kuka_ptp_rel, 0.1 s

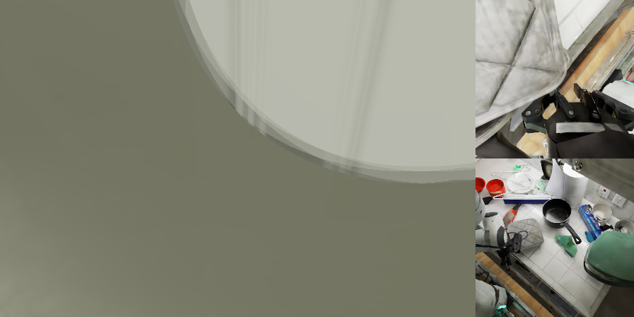R joints 11 6 16 -171 -22 151 -84, 165 75 -5, -30 -31 -90, -62 -65 43, 38. Camera -1058 1280 964, 31 -78 -54, -93 -37 0

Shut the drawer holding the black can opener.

PTP_REL {A1 1.58, A2 -4.33, A3 4.06, A4 -0.07, A5 3.46, A6 -4.59, A7 -0.73}
GRIP(0.0)
